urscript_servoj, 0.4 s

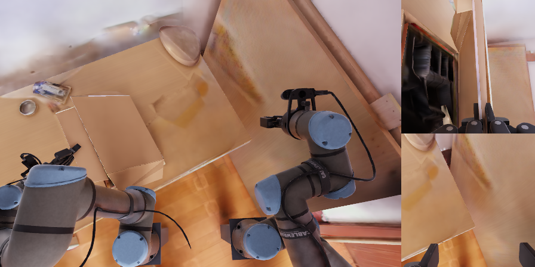R joints -72 -55 -111 -79 83 15, 375 -277 479, 45 0 -89, 2 -100 1, 88. L joints -7 -105 -120 -111 37 75, 382 460 215, 74 -63 -22, 12 -21 97, 6. Camera 80 12 1265, 31 -4 -95, -5 -100 3
servoj([-1.2542, -0.9633, -1.9413, -1.3807, 1.4519, 0.2626]) # right
rq_move(0) # right
servoj([-0.1290, -1.8386, -2.0952, -1.9370, 0.6428, 1.3048]) # left
rq_move(238) # left

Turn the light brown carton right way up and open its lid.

servoj([-0.2197, -1.5221, -2.1421, -1.8486, 0.6280, 1.0507]) # left
rq_move(255) # left
